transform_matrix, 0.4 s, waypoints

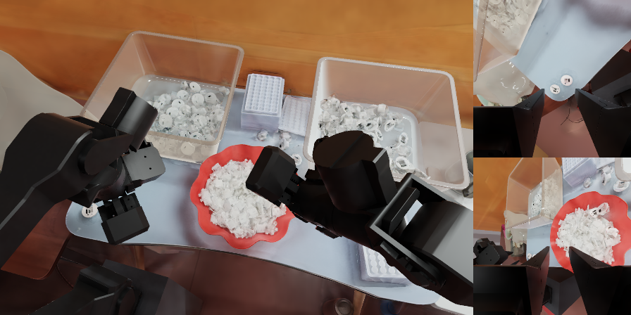R 227 79 206, 39 65 -65, 4 -72 -69, 24. L 172 352 152, 17 34 -92, -70 -62 -36, 40. Camera 27 82 636, 48 13 -87, 26 -97 -1
right matrix: 0.918 0.039 0.394 0.227 -0.247 -0.721 0.647 0.079 0.309 -0.692 -0.653 0.206; gripper: 0.024
left matrix: 0.695 -0.699 0.167 0.172 -0.706 -0.620 0.343 0.352 -0.137 -0.357 -0.924 0.152; gripper: 0.040

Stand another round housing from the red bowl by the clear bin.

right matrix: 0.927 -0.104 0.361 0.249 -0.200 -0.950 0.239 0.085 0.318 -0.293 -0.902 0.142; gripper: 0.025
left matrix: 0.695 -0.699 0.167 0.173 -0.706 -0.620 0.343 0.352 -0.136 -0.356 -0.924 0.151; gripper: 0.041
